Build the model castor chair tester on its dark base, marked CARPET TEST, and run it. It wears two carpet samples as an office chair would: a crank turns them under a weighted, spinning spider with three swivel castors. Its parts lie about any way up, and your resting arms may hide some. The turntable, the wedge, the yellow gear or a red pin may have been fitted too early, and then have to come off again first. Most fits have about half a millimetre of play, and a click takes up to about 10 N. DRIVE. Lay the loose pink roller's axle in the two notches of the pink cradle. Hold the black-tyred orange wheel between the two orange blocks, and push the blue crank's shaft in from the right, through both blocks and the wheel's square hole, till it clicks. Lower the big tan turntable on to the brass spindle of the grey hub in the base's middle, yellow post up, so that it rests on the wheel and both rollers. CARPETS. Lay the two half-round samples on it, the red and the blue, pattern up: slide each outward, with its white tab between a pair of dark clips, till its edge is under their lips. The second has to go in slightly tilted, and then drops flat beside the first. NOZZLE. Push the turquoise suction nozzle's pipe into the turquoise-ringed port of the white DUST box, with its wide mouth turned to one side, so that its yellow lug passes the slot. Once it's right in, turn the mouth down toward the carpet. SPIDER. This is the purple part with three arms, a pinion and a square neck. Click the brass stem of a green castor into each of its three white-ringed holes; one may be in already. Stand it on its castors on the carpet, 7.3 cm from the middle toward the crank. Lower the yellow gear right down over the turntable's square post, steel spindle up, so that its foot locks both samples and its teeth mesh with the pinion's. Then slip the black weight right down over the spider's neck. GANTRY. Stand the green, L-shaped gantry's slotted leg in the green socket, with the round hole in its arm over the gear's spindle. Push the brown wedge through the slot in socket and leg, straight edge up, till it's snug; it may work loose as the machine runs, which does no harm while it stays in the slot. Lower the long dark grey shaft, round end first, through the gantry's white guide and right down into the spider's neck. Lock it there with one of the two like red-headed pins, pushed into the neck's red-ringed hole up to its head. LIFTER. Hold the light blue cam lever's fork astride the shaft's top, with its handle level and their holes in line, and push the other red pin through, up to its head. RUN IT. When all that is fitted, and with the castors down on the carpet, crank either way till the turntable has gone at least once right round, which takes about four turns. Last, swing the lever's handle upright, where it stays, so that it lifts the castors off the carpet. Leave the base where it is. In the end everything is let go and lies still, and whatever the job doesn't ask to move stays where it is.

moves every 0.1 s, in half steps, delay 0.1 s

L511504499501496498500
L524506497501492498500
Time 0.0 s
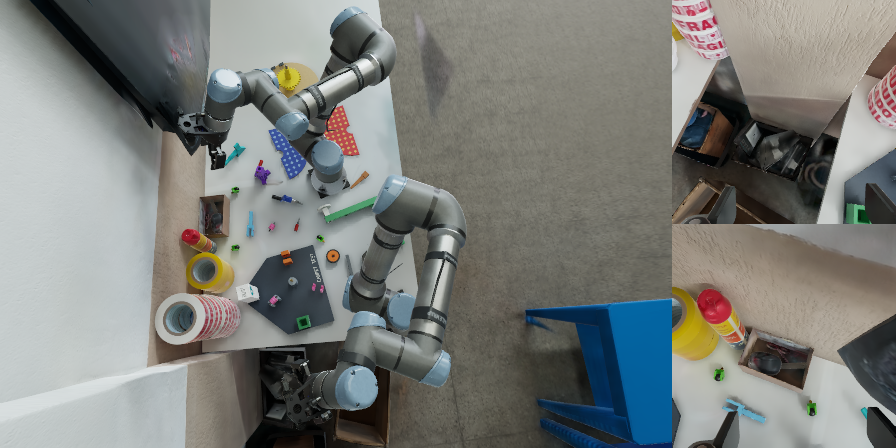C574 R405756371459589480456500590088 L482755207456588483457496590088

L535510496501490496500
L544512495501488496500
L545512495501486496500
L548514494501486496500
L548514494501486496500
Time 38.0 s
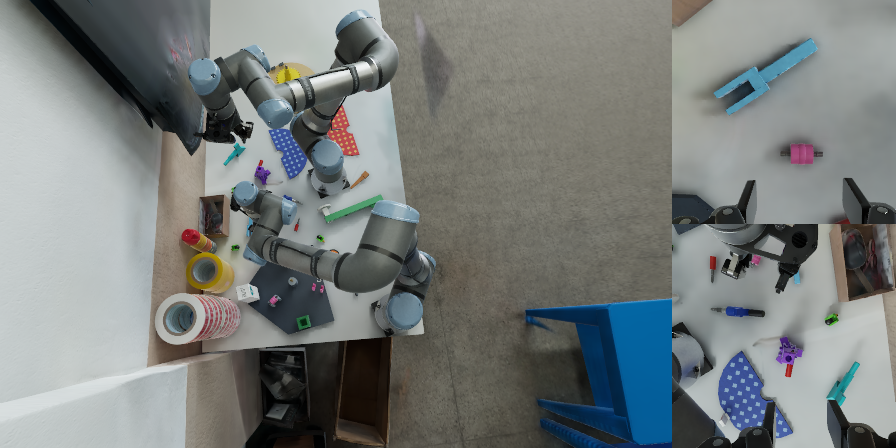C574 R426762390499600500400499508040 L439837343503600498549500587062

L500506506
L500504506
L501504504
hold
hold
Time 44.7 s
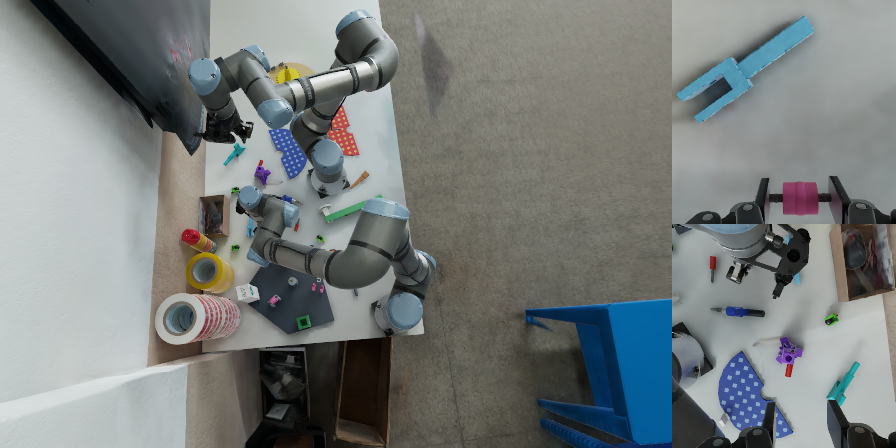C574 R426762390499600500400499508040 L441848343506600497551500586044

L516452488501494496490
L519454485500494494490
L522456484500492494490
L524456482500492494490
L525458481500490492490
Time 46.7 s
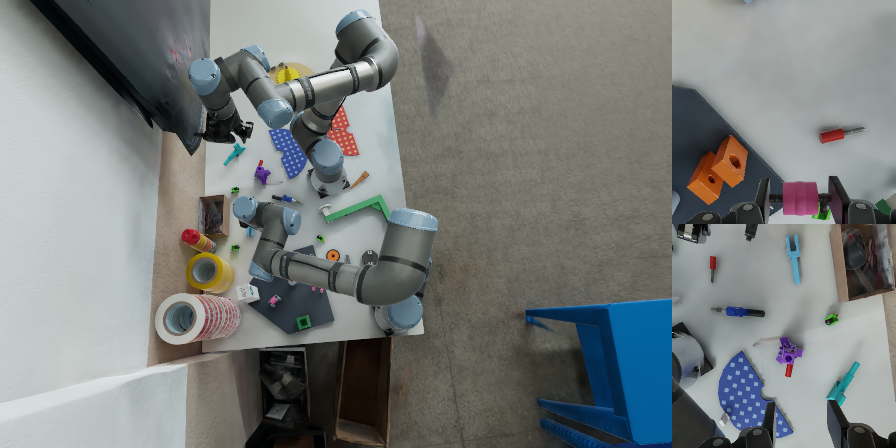C574 R426762390499600500400499508040 L457827331523597502532491594044

L533470475504484489490
L533470475504482489490
L533470475504482489490
L531472476503484490490
L531474476504484489490
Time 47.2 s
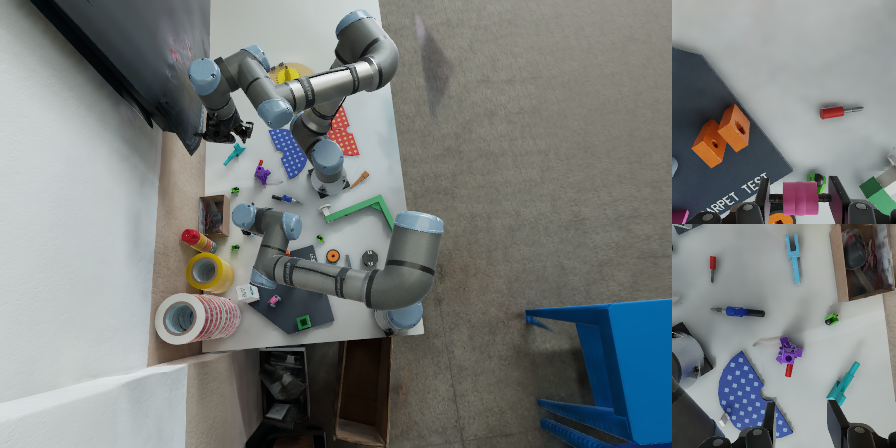C574 R426762390499600500400499508040 L462823327528596506524487596044

L531474476504482489490
L531474474504480487490
L532474472504480487490
L534474473504478487490
L528478477504482489490
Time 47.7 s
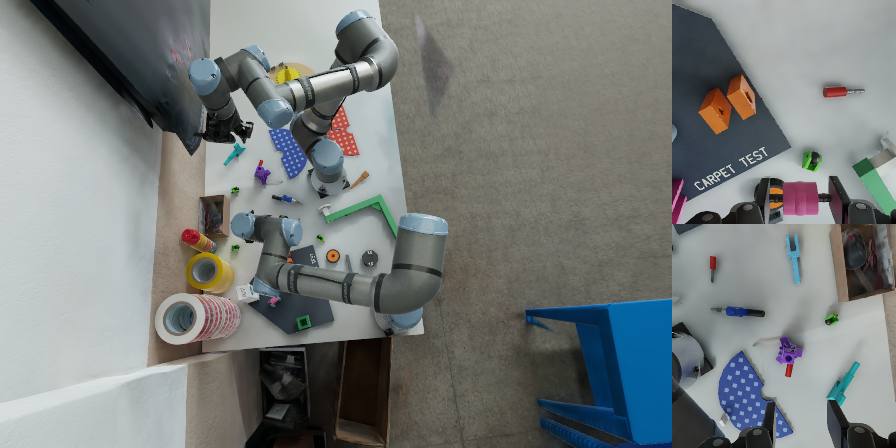C574 R426762390499600500400499508040 L466819323532594510515485598044

L528478477506480487490
L529480475506480487490
L529480474507478485490
L532478472507476485490
L526482477506480487490
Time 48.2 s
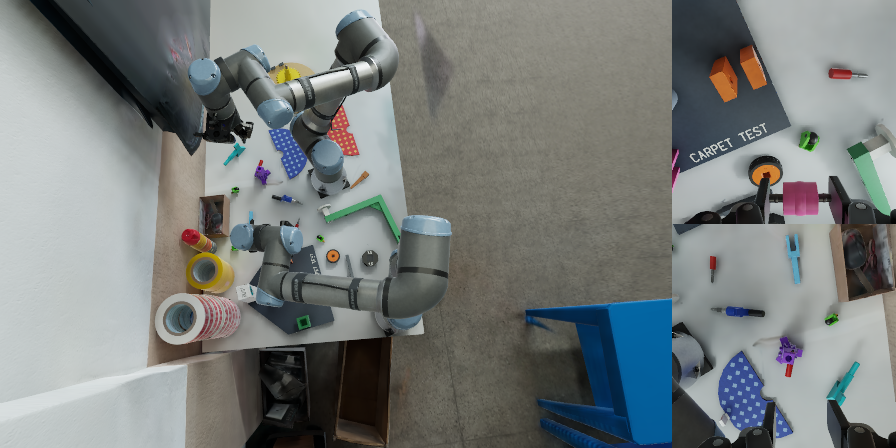C574 R426762390499600500400499508040 L470816319537591516504482598044

L527482475507476485490
L527482473507474483490
L528482471508472482490
L525484472507474483490
R506504489501498503500 L522486477507476485490
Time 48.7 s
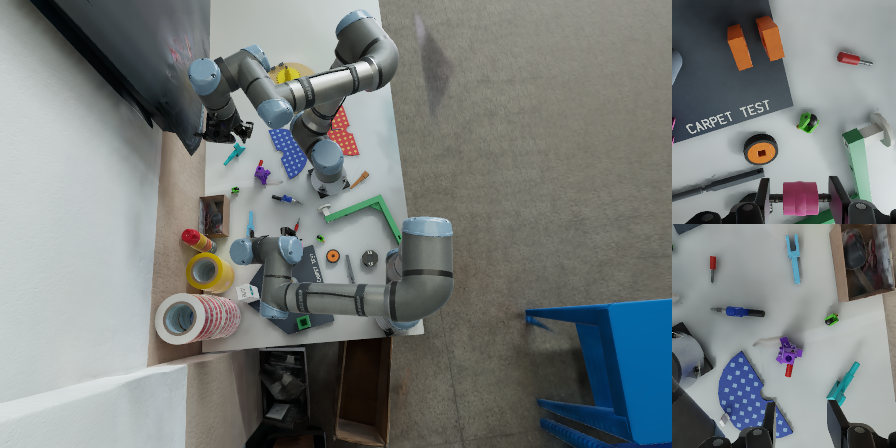C574 R426762390499600500400499508040 L475814315543587525489478597044

R509508478501494504500 L519488481506480487490
R512512468501492509500 L516490484506482489490
R514514462501490511500 L513490485506484489490
R517514459501488511500 L513492485506484489490
R518514457501488511500 L513492485506484489490
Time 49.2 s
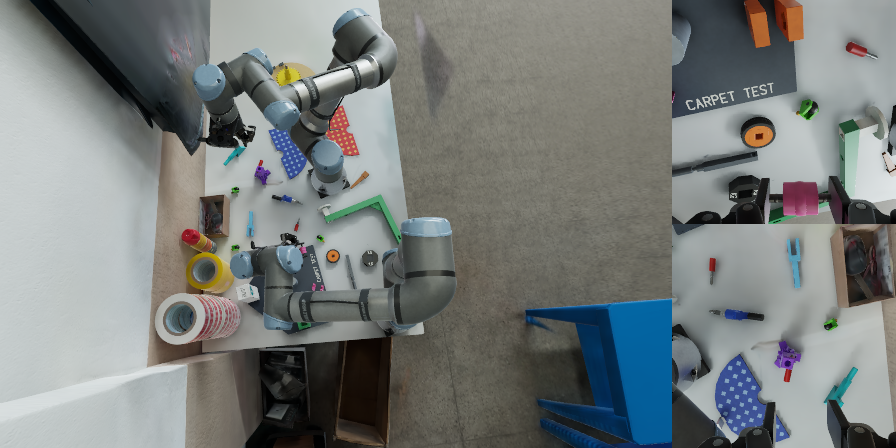C574 R427763387497600500400497505040 L478812312546583532477476594044

R518514457501488511500 L513492485506484489490
R513512464501490509500 L510492488504486493490
R513512464501490509500 L507494490504486493490
R513512464501488511500 L507494490505486491490
R514514461501488511500 L508494488505486491490
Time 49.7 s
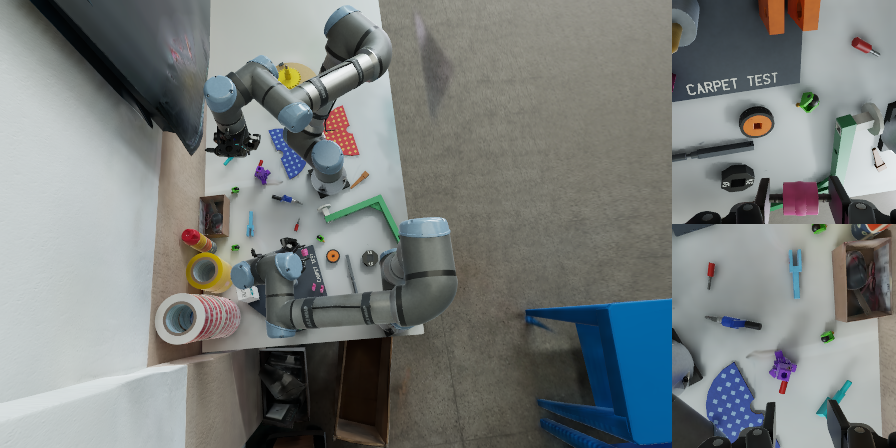C574 R430765381492600500400492499040 L479812310547580538469475592044

R517514459501488511500 L508494488506484489490
R518514457503488511500 L509494486506484489490
R518514457502488513500 L509494486506484489490
R514512461501488511500 L508494488506484489490
R514514461501488511500 L506494487506484489490
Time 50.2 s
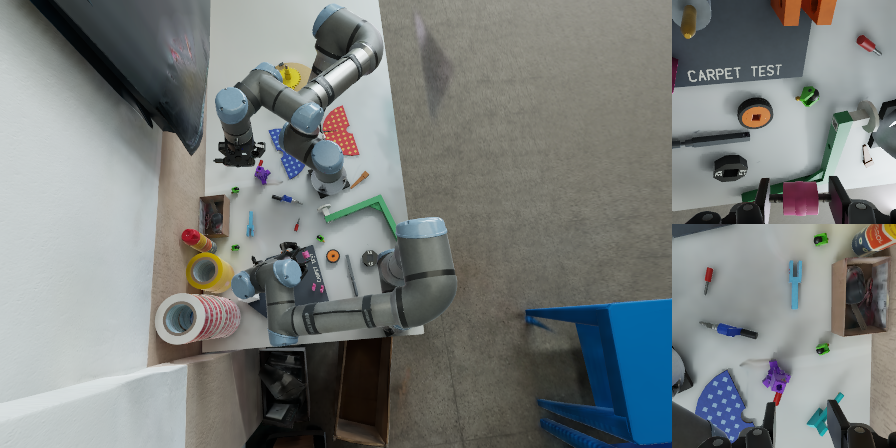C574 R432767376486599501401487493040 L480811308548577543461475589044

R514514461501488511500 L506494489506484489490
R515514459501488511500 L504494489506484489490
R518514457501488511500 L504494489507484490490
R518514457500488513500 L504496489507484490490
R518514457502488513500 L504496487508484488490
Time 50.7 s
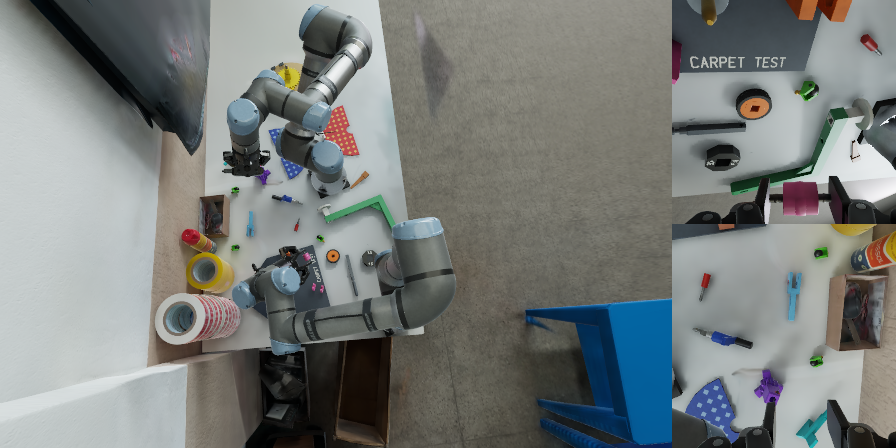C574 R434769369480598500403480486040 L481810306548572550452474584044

R516514463501490511500 L504496489506486489490
R516514463501488511500 L501496490506486489490
R514514462501488511500 L501498490506486489490
R514514461501488511500 L501498490506486489490
R515514459503488511500 L499498489506484489490
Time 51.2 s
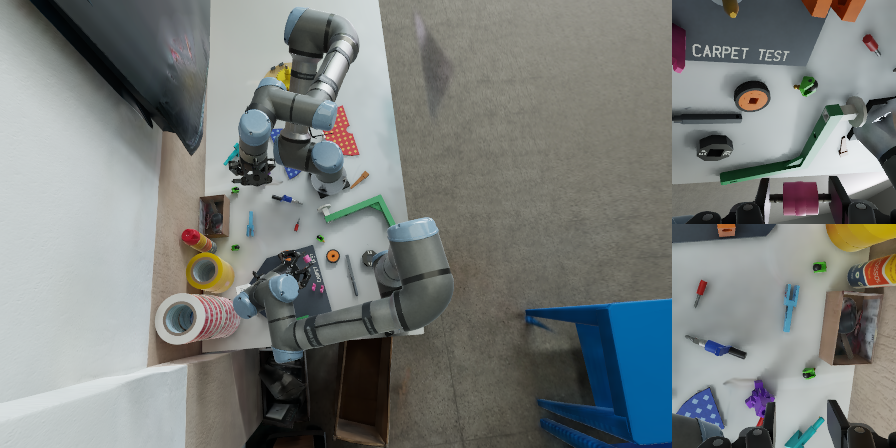C574 R437771363475597499405475480040 L482810304548568555445474579044

R518514457503488511500 L499498489506484489490
R518514457503488511500 L499498489506484489490
R518516457503488511500 L499498489506486489490
R513512464501490509500 L498498493505488491490
R513512464501490509500 L498498493505488491490
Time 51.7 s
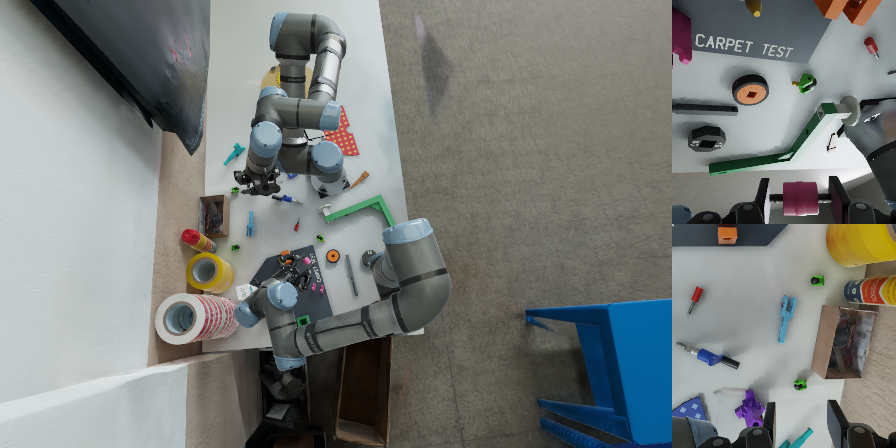C574 R439773356469595499408470474040 L481810302547564561437475574044

R513512464501490511500 L498498493506488489490
R516514463501488511500 L496498492506488489490
R517514459501488511500 L496498492506488489490
R517514459501488511500 L494498492506486489490
R518514457501488511500 L494496492506486489490
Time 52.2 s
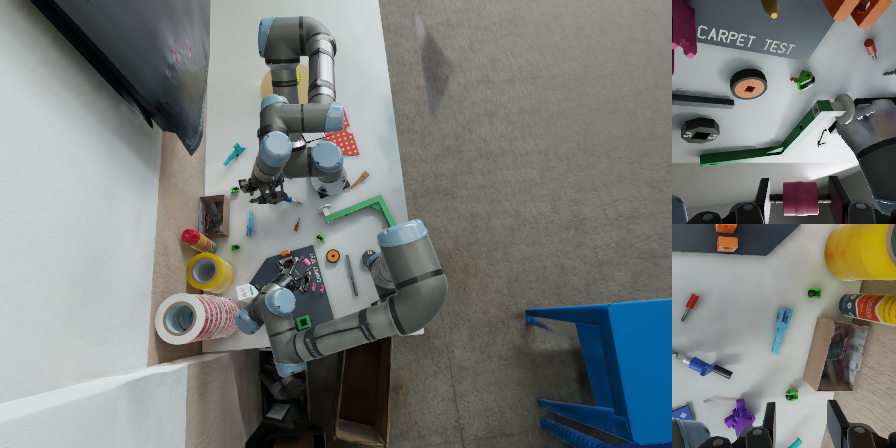C574 R441775351465594498411466469040 L481810301547560565433477570044

R518514457501488511500 L495496490506486489490
R514514461501488511500 L494498492506488489490
R514514461503488511500 L494498492506488489490
R515514459503488511500 L492498491506488489490
R516514457503488511500 L492498491506488489490
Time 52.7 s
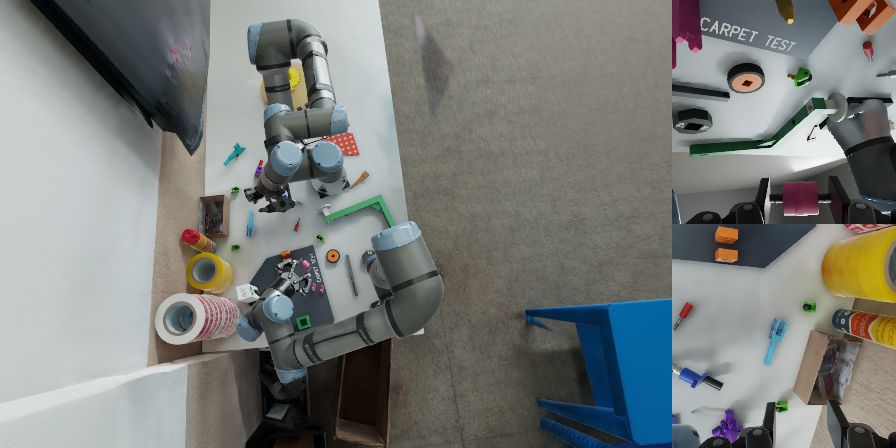C574 R444777345459591495416461463040 L480810300545555570426479564044

R518516457503488511500 L490498493506488489490
R518516457501488511500 L490498493506488487490
R518516455500486513500 L488496492506486487490
R518516455500486513500 L488496492506486487490
R515514459501488511500 L490496493506488489490
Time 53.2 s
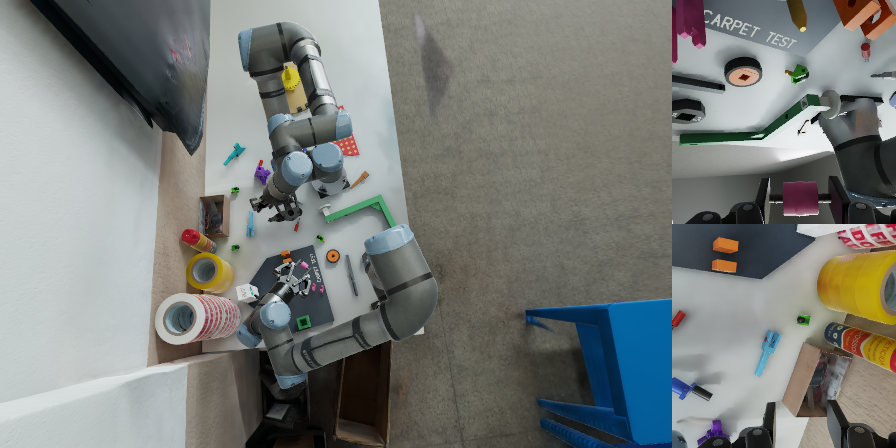C574 R446779339455589494420457458040 L479810299544551574422481560044

R515514459501488511500 L488496492506488489490
R515514459501488511500 L488496492506488489490
R518514457503488511500 L486496491506488489490
R518514457503488511500 L484496491506488489490
R518516455503488511500 L484498491506488487490
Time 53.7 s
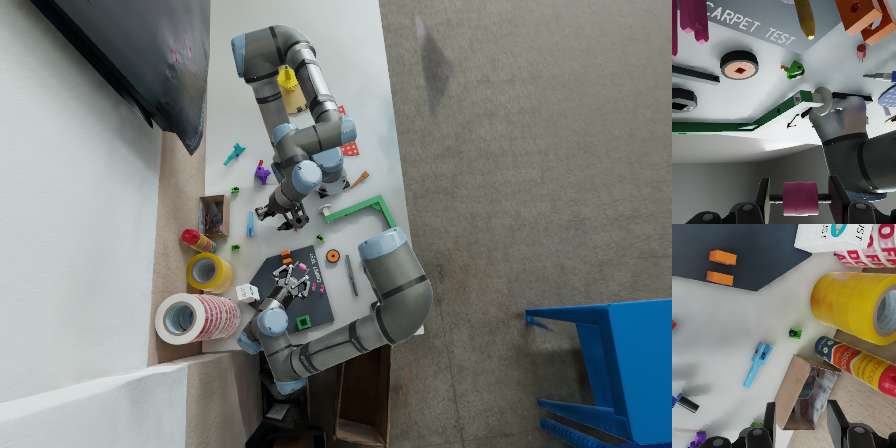C574 R449781332450586491426452453040 L478809298542546579417484553044

R518516455503488511500 L482498490506488487490
R518516455501488511500 L482498492506488487490
R514514461501488511500 L483496493506488489490
R514514461501488511500 L483496493506490489490
R515514459501488511500 L482496492504490489490
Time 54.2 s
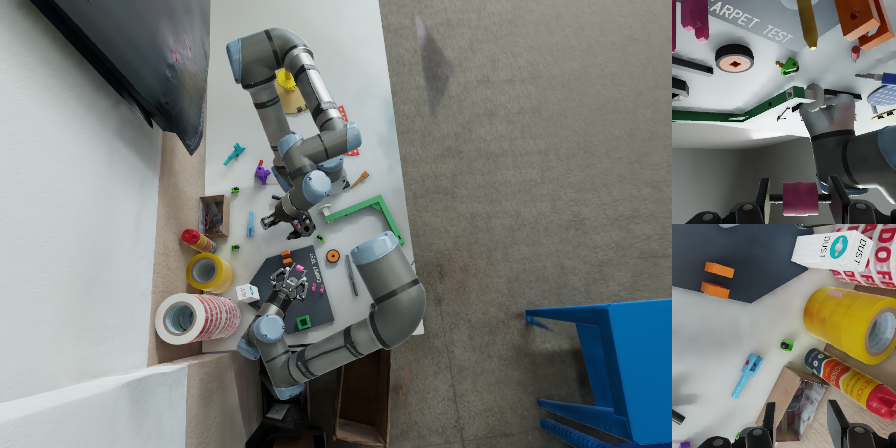C574 R451783326446584489432449448040 L475809296540541582413488548044

R518514457501488511500 L480496492504490487490
R518514455503488511500 L477496493504488487490
R518514455502488513500 L477496493506488487490
R518514455502488513500 L477494493506488487490
R518516455502486513500 L477494493506488487490
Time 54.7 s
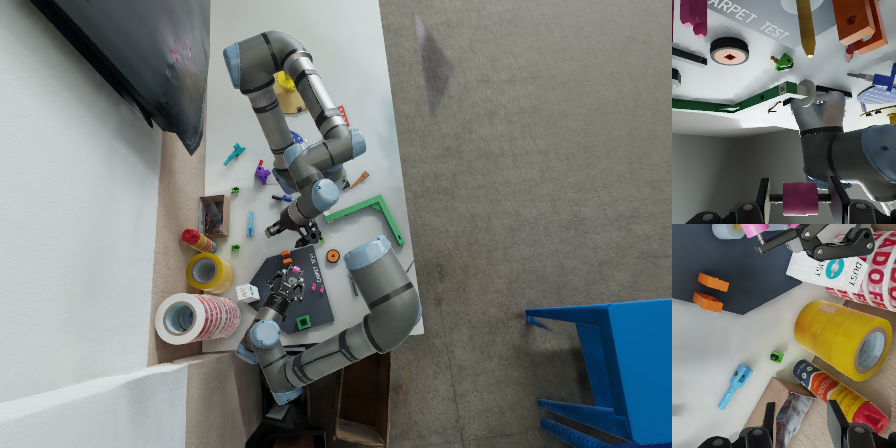C574 R454785319442580486438445443040 L472809295538536585410493543044

R516514461501488511500 L479496493506490487490
R515514459501488511500 L477496493504490487490
R515514459501488511500 L475494492504490487490
R516514457501488511500 L473494492504490487490
R518514457503488511500 L471494491504490487490
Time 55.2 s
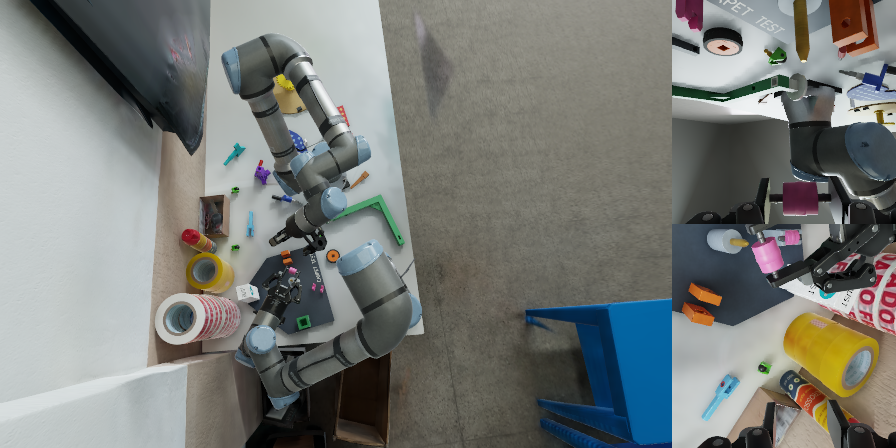C574 R456787313438577482445442439040 L469808294535531588407497538044

R518516455503488511500 L471494493505490485490
R518516455503486511500 L471494493505490485490
R518516455503486511500 L471494493505490485490
R516514461501488511500 L473494494504492487490
R516512463501488511500 L473494494504492487490
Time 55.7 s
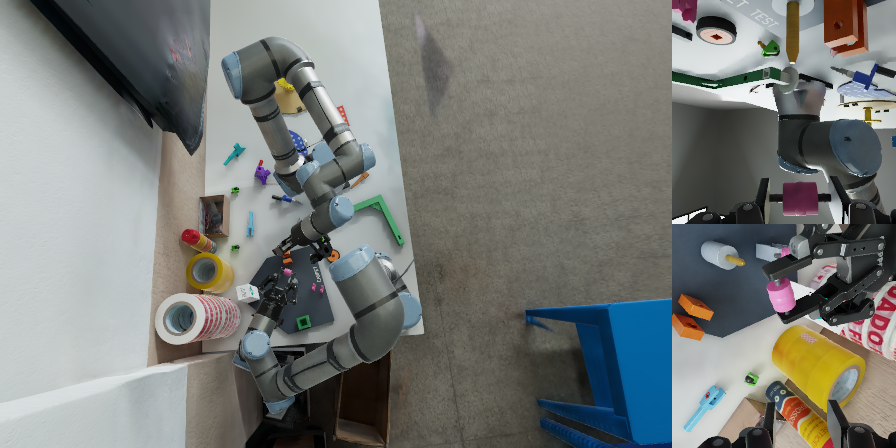C574 R458789307435574480452440436040 L466808293533527590406503534044

R515512467501490509500 L475492494504494489490
R512510468501490509500 L475492494504494489490
R511510470502492507500 L477492495503494490490
R511510472502492507500 L477494495503494490490
R510508474500492506500 L478494495503496490490
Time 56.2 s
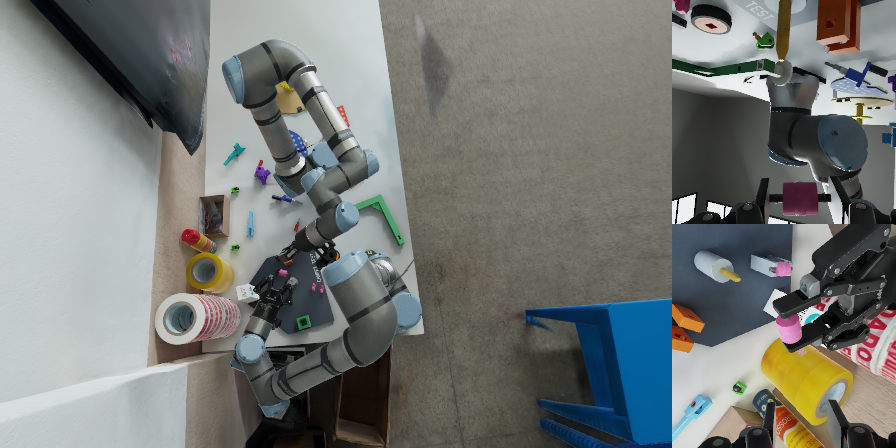C574 R460791301433570476459438433040 L462807292531523592405509530044

R509508478500494506500 L480494496502496492490
R508508480500494506500 L482496497502496492490
R508506482501494504500 L484496497502496494490
R507506483501496504500 L486496498502496494490
R507506485501496504500 L486496498502498494490
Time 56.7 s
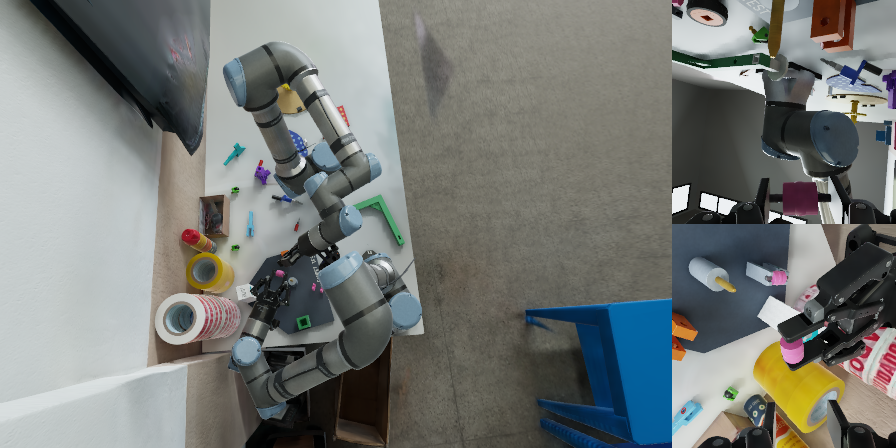C574 R462792298432568474463437432040 L459807292530520593405512529044

R506504487 L488496498502498494490
R506504489501496504500 L488496498
R506504489 L490496499
R503504490 L490496499501498496490
R503504490 L492496500
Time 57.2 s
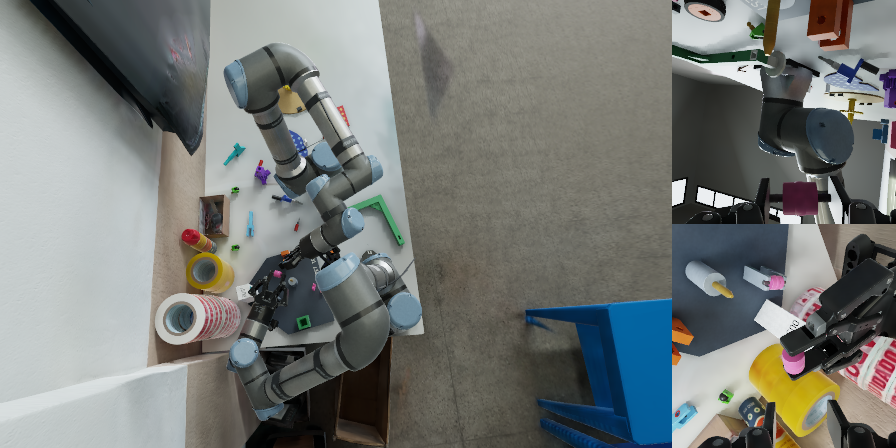C574 R463792296431567473466437431040 L457806291530519594405514528044

R503504490499496502500 L492496500
R503504490 L492496500499498496490
R502504492 L492498500
R504502493501496503500 L492498500
R504502493 L494498500
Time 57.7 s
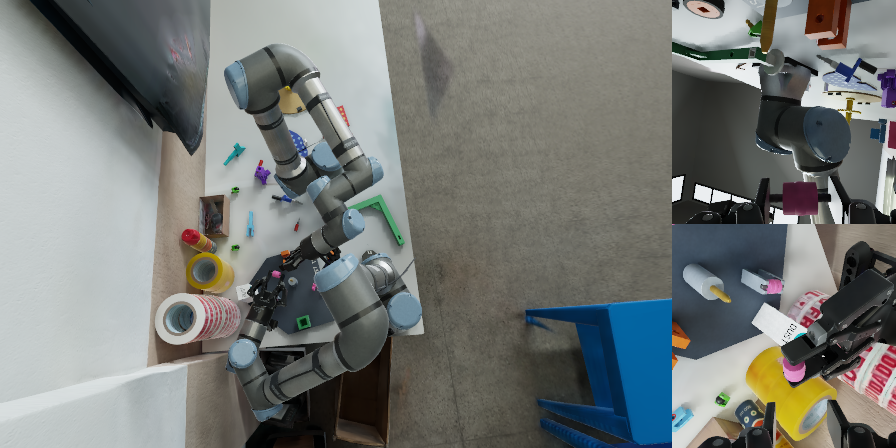C574 R463793295431567472467436430040 L456806291529518594405515527044

R504502493 L494496500501498496490
R505502491 L494496500
R505502491501498503500 L494496500
R502502492 L494498500
R502500494 L494498500
